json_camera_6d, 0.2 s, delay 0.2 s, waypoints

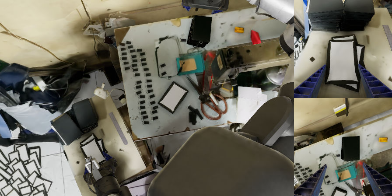R 192 -313 936, 2 -4 100, 99 13 -2, 83. L -216 254 1110, -41 -49 77, 85 -50 14, 75. Camera 1042, 0 -21 -98
{"right": {"position": [0.192, -0.313, 0.936], "rotation": [0.126, -0.991, -0.045, 0.992, 0.127, -0.016], "gripper": 0.083}, "left": {"position": [-0.216, 0.254, 1.110], "rotation": [-0.315, -0.712, -0.627, 0.855, -0.500, 0.138], "gripper": 0.075}}

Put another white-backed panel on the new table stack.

{"right": {"position": [0.192, -0.313, 0.936], "rotation": [0.117, -0.992, -0.043, 0.993, 0.118, -0.016], "gripper": 0.084}, "left": {"position": [-0.216, 0.251, 1.092], "rotation": [-0.309, -0.723, -0.617, 0.859, -0.491, 0.145], "gripper": 0.062}}
